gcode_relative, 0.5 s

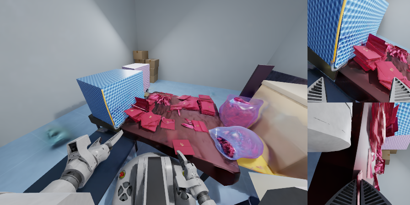R 214 -173 26, 95 16 -25, 25 4 97, 5. L 204 253 234, 92 -2 -39, 12 -94 32, 119. Base. Camera -115 25 661, 85 -3 -53, -2 -100 2

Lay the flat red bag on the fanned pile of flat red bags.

T1 G91 G1 X-1.4 Y-0.9 Z36.2 A-0.3 B0.4 C-0.4 S0.0
T2 G91 G1 X0.0 Y0.0 Z0.0 A0.0 B0.0 C0.0 S119.2
